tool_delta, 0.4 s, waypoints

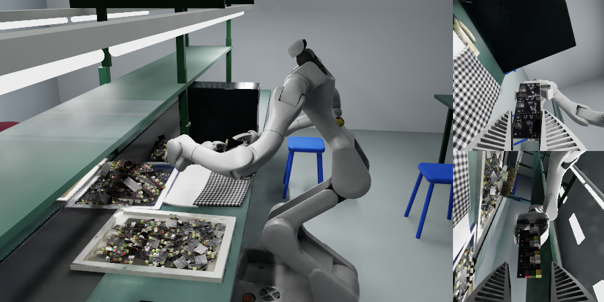R 34 643 1851, -67 -14 -73, 30 -95 -9, 55. L -19 635 1757, 51 19 84, 40 -92 -3, 39. Base. Camera 841, 0 34 94, 100 0 0

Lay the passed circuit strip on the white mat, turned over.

R504496505500500500501 L502501499500500500496 B500500500
